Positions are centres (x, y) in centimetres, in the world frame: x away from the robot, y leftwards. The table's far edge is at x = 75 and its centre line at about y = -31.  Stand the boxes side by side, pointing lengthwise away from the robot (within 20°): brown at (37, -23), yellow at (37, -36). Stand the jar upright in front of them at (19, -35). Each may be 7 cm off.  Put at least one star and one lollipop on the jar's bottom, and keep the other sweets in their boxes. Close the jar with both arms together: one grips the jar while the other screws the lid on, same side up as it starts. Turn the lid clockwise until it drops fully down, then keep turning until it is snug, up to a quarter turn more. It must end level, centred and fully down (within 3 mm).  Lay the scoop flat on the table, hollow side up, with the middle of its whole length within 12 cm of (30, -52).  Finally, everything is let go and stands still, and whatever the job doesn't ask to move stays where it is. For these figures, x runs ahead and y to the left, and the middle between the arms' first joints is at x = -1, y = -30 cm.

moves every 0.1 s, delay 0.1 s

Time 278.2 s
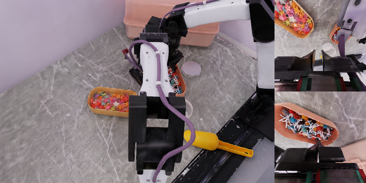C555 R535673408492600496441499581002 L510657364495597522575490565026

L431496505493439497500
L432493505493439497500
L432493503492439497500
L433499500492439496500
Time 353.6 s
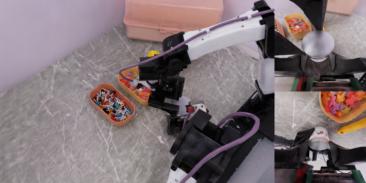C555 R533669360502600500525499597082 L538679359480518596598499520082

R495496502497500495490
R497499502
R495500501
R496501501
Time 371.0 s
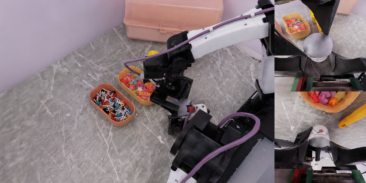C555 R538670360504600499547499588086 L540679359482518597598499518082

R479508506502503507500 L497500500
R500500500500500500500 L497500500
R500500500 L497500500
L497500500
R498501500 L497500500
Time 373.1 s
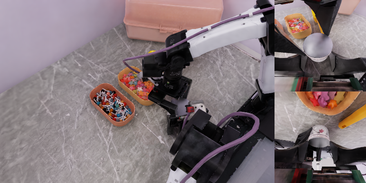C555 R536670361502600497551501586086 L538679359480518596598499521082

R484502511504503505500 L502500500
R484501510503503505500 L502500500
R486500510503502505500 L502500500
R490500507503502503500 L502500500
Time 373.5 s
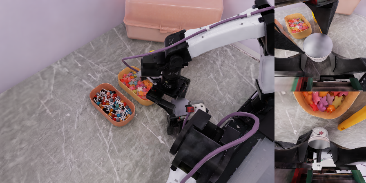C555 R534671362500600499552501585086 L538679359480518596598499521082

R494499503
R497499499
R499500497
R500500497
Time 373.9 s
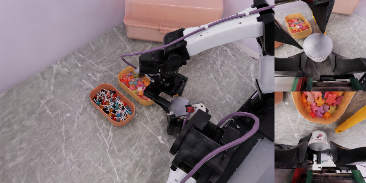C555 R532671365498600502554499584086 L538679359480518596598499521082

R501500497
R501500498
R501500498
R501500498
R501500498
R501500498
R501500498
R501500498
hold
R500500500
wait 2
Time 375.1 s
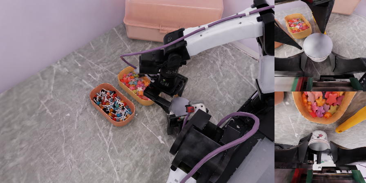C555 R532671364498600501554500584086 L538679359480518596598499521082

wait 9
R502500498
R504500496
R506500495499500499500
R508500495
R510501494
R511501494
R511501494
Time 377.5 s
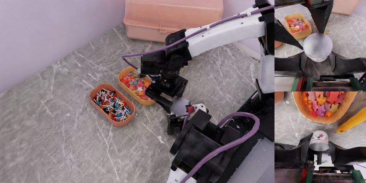C555 R532671363496600501555501584076 L539679359480518596598499520082

R506499497
R506499498499513497490 L499500500500500500506
R506500498499528498490
R508500501498542498490
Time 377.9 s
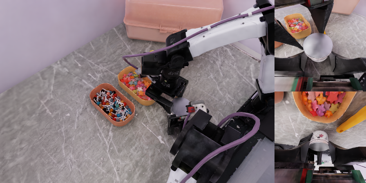C555 R532671363496600502557500582076 L539679359480518596598499520082

R508500502497551498490
R508501502495556498490 L498500500
R508501501495557498490 L498500500
R508500500495560499490 L497500501
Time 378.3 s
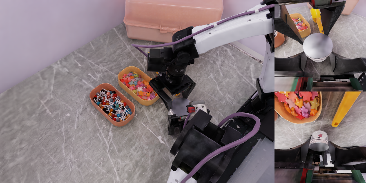C555 R535671365497600505584500554076 L539679359481518597598498519082

R506499499494562500490 L497500501
R505499498494564500490 L496500501
R502498498494566501490 L494499500
R501499497494564502504 L492499500500496500500
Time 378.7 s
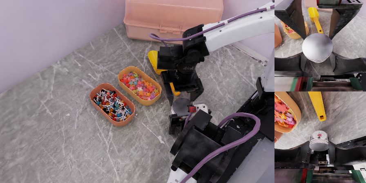C555 R541671366500600505599499511076 L541680359485519597599499516083

R500498499495560503500 L492497501501496500500
R498498500496549503500 L492496501502496500500
R496497497496538503500 L494496501502497500500
R492498498497524503500 L496496502502498499500
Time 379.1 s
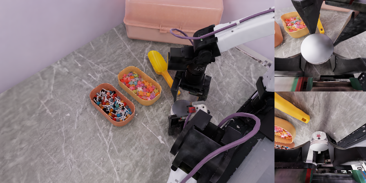C555 R545671365502600504593500463070 L540681358483520596598500518082

R491498498497515503500 L498496502
R491499499498509503500 L500496502
R491499500498505503500 L501496501
R491499500498503503500 L502496501
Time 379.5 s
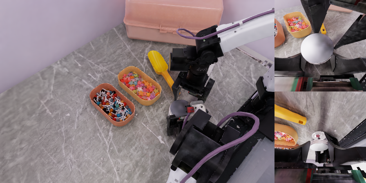C555 R545671364502600503586500450070 L538681358480520596598500520082

R491499500498502503500 L503496501
R492499500498502502500 L503496501
R492499500 L503496501
R493499501 L503496501
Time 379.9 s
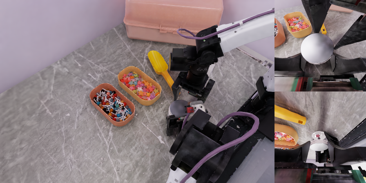C555 R544671364502600502586500448070 L538681358480520596598500520082

R493499501 L504496502
R494499501 L504496502
R495499501 L504496502
R495499501 L504496502
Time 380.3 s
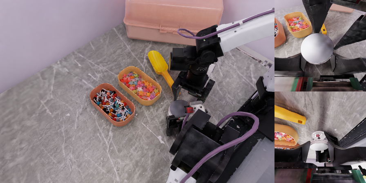C555 R544670364501600500585499448070 L538681358480520596598500520082

R495499501 L504497502
R496499501 L504497502
R497499501 L505497502
R497499501 L505497502
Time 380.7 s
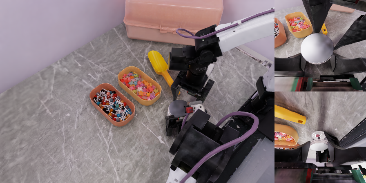C555 R544670364502600500585499448070 L537680358479520596598500521082

R498499501 L505497502
R498499501 L505497502
R498499501 L504497502
R498499501 L504497502
R498499501 L504497501
R498499501 L504497501
R498499501 L504497502
R498499501 L503497502
R498499501 L503497502
R498499501 L503497502
R498499501 L503497502
R498499501 L502497502
R498499501 L502497502
R498500500 L502497502
L503498501
L503498501
L502498501
L501498502
L502498502
L502498501
R500494502501500501514 L502498501
R501489504501500501513 L501498501
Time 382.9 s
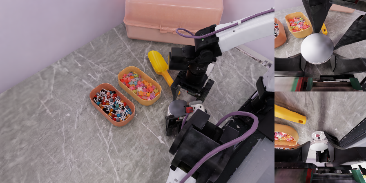C555 R544670364502600500585499448071 L537680358480519596598500521082

R503483505500488501513 L500498501
R507479504500476500500
R502482506500464500500 L496501498499498501509
R500489507500456499500 L493505495497498502500
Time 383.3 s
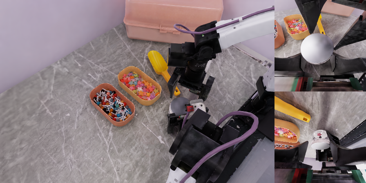C555 R542667365499600502591501458086 L539678360481516597598496520082

R496496507500451498500 L492509493496498504514
R496504506501448495500 L492509493495499504500
R496505502501446494500 L492509493496499504500
R499506499502444493500 L492507493496498503500
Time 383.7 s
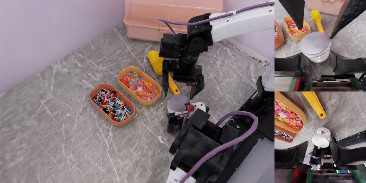C555 R536663368493600501600507499086 L539678360482517597598497519085

R501507496502447492500 L492505493497498503500
R504508492502449491500 L493504494498498502500
R509512488502457490500 L492503495498497502500
R514516486501465489500 L493501496499498502500
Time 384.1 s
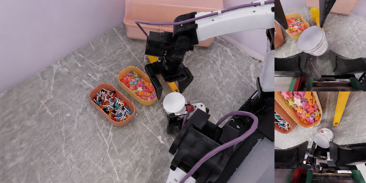C555 R528663369489599502590509543086 L539680359482519597598498518086

R520519488501477488500 L495500498
R522522491500486488500 L496499499
R522522492500491489500 L498498500
R521523492500494490500 L499498500
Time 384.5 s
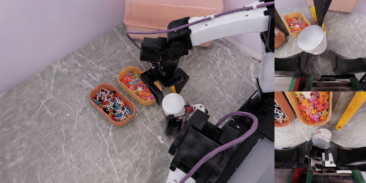C555 R527665367490600501579507561086 L538680358481520596598500519086

R522522492500495490500
R523521492500496489500 L501498501
R522519492499496489500 L501498501
R522517492499497489500 L502498501
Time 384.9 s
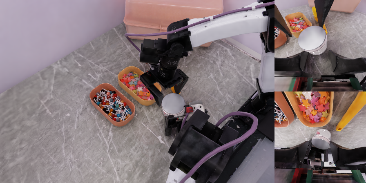C555 R527666367490599502578507562086 L537680358480520596598501520086

R522517492499497489500 L502498501
R522517492499497490500 L502498501
R521515493499497490500 L502498501
R516510493499498492500 L502498501
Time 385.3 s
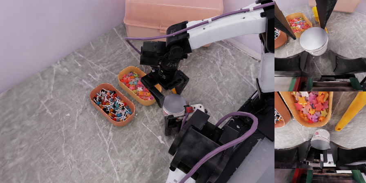C555 R529669367494600502577503564086 L537680358479519596598501521086

R509502497499499496500 L502499501
R505498500
R504497501
R503496501
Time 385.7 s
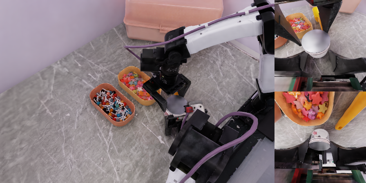C555 R531672365499600501576500565086 L537680358479519596598501521086

R502496502
R501496502
R500496502
R499496502
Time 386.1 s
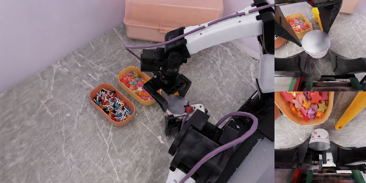C555 R532672365500600501576500565086 L537680358480519596598500520086

R499497502
R499497502
R499497502
R499497502
R499497501
R499497501
R499498500
hold
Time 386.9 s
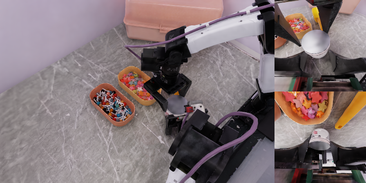C555 R532671365499600501576501565086 L537679358480519596598500520086

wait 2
R501500501
R502500501
R503501502
R504501502
R504501502
R504500503
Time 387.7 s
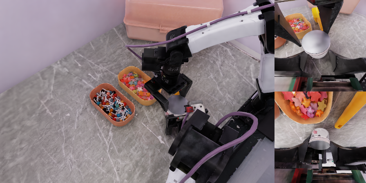C555 R533671365499600500576501565086 L537679358481519596598500520086

R503500502
R502500502
R501501501
R501501502
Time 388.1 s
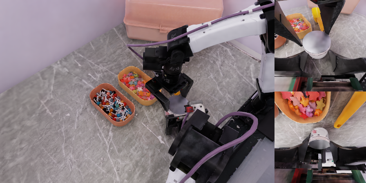C555 R533671365499600500576501565086 L538679358481519596598500519086

R501502502
R501501502
hold
hold
hold
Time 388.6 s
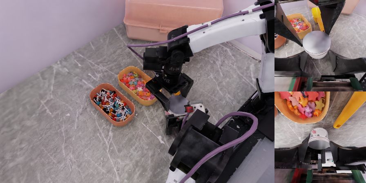C555 R534671365499600500576501565086 L538679358481519596598500519086

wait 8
R500500500501500500492
R500500500501500500492
R500500500501500500494
hold
hold
hold
R500500501500500500486 L498500502
L497500503
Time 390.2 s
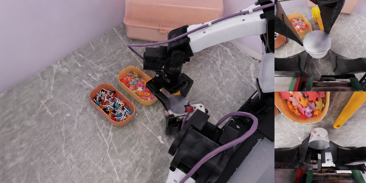C555 R534671365499600500576501565083 L538679358481519596598500519086

L497501505
L498501506
L497502507
L497503508
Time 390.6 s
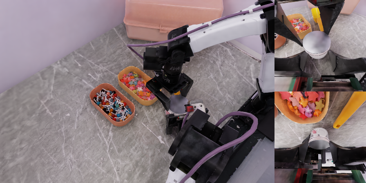C555 R534671365499600500576500565083 L538679359481518596598499520086

L497504506
L497504504
L498504503
L498503502
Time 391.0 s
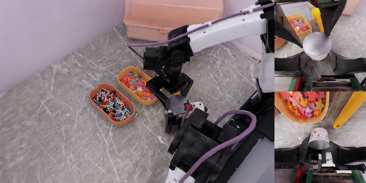C555 R534671365499600501576500565083 L537679360480518596598499520086

L498503502499501500492
L498503502499501500492
L499503502499501500494
L499503501
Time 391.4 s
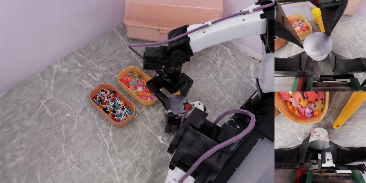C555 R534671366499600501576500565083 L537679361480518596598499521082

L499503501
L499502500
L499502500499500500507
L500502499
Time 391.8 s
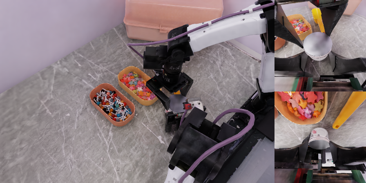C555 R534671366499600501576500565083 L537679361481518596598499520081

L500502499
L500502499
L499502499
L499502499
L500502499
L500502499
L500502499
L500502499
L499502499
L499502499
L500502499
L500502499
L499502499
R500500500500509500490 L499502499
R500500500500517500490
R502500501500523500490
R503500502500528499490
R503501502499529499490
R502501502499527500490 L498501499
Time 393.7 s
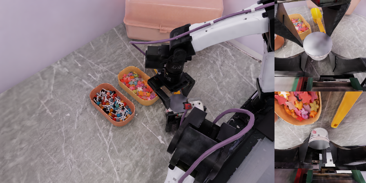C555 R535671367499600502582500557083 L537679361482519597598498518082

R501501501499523500490 L497501499
R500500500499519500490 L497500499
R498501499499516500490 L496500499
R498501499499514500490 L495500499501497502500
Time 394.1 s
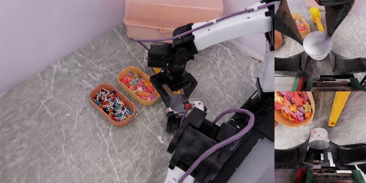C555 R536671367499600502587500549083 L538680361484519597599498517082

R498501499499513500490 L495500499501497502500
R498501499499513500490 L495500499501497502500
R498501499499512500490 L495500499501497502500
R497501499499510500490 L495499499501497502500
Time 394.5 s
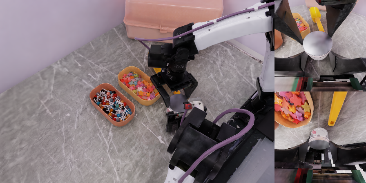C555 R536671367499600502589500545083 L538680361483520597598498517082

R497501500499507500490 L496499500
R498501500499505500490 L497498500
R498501500500503500490 L498498500
L498498500
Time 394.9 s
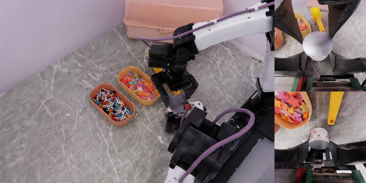C555 R536671366500600501592500540083 L537680361482519596598499518082

L499498500
L499498500
hold
hold
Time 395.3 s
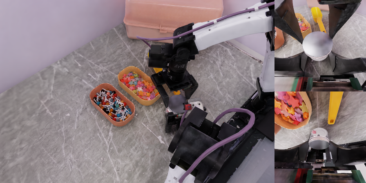C555 R536671366500600501592500539083 L537680361481519596598499519082

hold
hold
L501498501
L501498501
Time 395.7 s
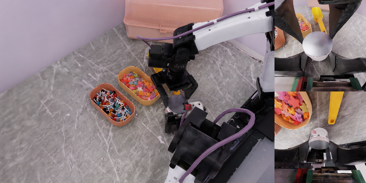C555 R535671366499600501592500538083 L537680361480519596598500520082

R500500502500499500514 L501498501
R500500503 L501498501
R498500506 L501498501
R498499510501497499500 L505498501500503498500
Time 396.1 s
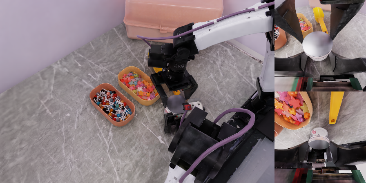C555 R534671366498600500593502535085 L535680361478519596597501522082

R497494516501495499500 L507498502500504498500
R495488520501494499500 L507498502500504498500
R499474521502493499500 L506499502500504498500
R506462519502492499500 L507499502500504498500
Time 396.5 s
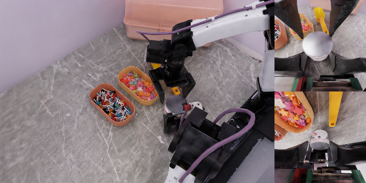C555 R532669370497600500595503531085 L535680360477519596597501523082

R521456518501491497500 L506497502500503498514
R532452520501490497500 L505495501500503498500
R536454518501490497500 L504495501
R533455515502489499500 L502495501
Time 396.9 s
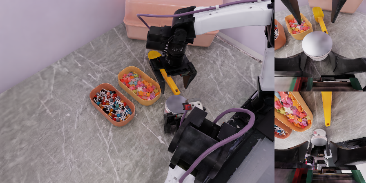C555 R534661376499600500596501530085 L536680361479519596598501521085

R523466508502489500500 L503493495
R516478504502489500500 L504492489
R512486502502489499500 L505489479
R509488502502490500500 L507487469
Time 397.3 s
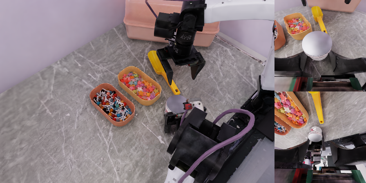C555 R539654378499600499595501530085 L537680360481521596598502519085

R508488502502490500500 L507482463500498497500
R507488502502491501500 L504478462499497497500
R506489503502491501500 L500477466497495496500
R504491503502493501500 L496480468495494497500
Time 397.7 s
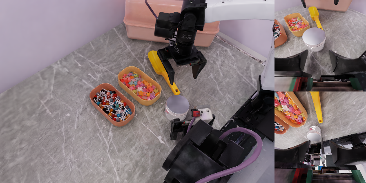C555 R540653378500600499594500533085 L542675350486522597599500514085

R503494503502495501500 L493488471493494499500
R501498502501497500500 L491495471491494501500
R501501502 L491501479493495502500
R500502501 L491504486495495502500
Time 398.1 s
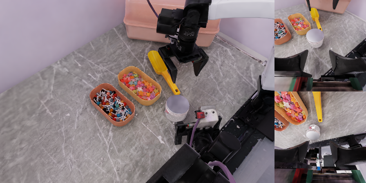C555 R541651379499600500592501538085 L543668343486527595599497516085

R499502501 L493503494498495502500
R499502500 L495500497500496501500
R499502500 L497496499502496499500
R499502500 L498494500503496498500
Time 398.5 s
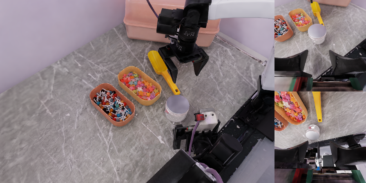C555 R541651379499600500592501539085 L541670340484531594599501516085

R499502500 L499493501503497498500
R499502500 L500494501503497499500
R499502500 L500495502
R499502500 L501496501
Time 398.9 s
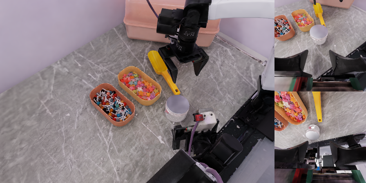C555 R541651379499600500592501539085 L540670340481530593598500520085

R499502500
R499502500
hold
hold
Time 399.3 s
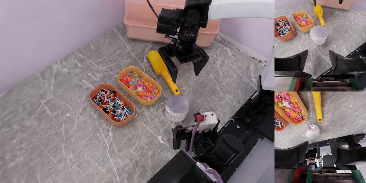C555 R541651379499600500592501539085 L540669340480529594598500521085

hold
hold
hold
hold
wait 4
